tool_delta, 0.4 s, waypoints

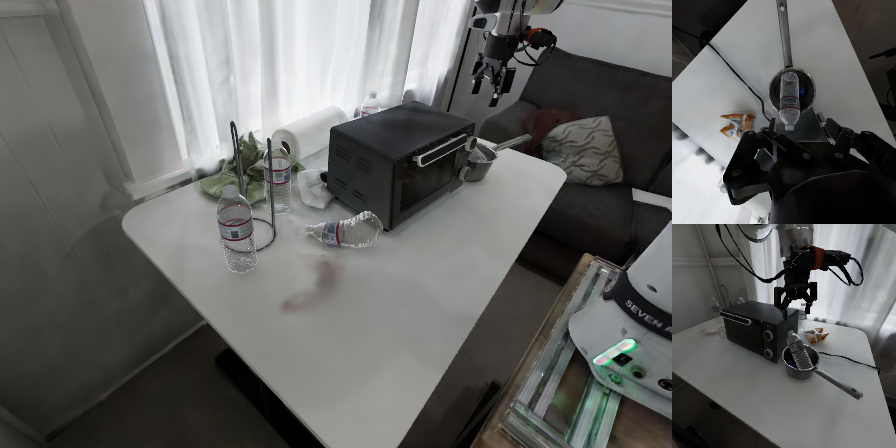R 432 287 929, 4 100 6, 21 5 -98, 88. Camera 530, 4 63 77, 100 -7 0

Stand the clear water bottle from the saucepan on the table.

R486490611494494499499
